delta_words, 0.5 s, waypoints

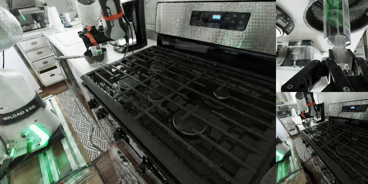R -293 212 837, -33 60 73, -90 3 -43, 28. Camera 377, -8 60 79, 99 13 0

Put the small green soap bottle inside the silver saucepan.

R left 8 down 35 away 9 tipaway 2 ccw 1 tipleft 3 close 28
